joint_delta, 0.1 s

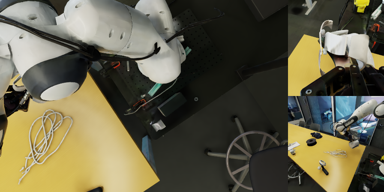R joints -20 35 19 -91 -29 75 -15, 466 -139 227, -73 -30 -62, -36 93 -3, 5. Camera 129 131 997, -1 -2 -100, -85 53 0

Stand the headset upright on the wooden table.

R504587472611441481425495
